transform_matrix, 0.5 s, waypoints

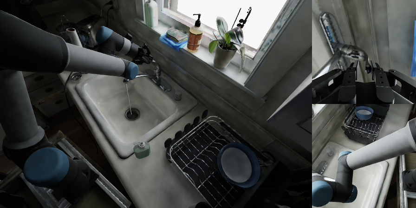R 675 43 198, 60 -44 -67, 54 -40 74, 23. Camera 83 -382 744, 50 32 -80, 54 -84 0
matrix: 0.593 0.537 0.600 0.675 0.805 -0.398 -0.440 0.043 0.003 0.744 -0.669 0.198; gripper: 0.023

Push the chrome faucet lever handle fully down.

matrix: 0.588 0.456 0.668 0.661 0.809 -0.334 -0.484 0.053 0.002 0.825 -0.566 0.186
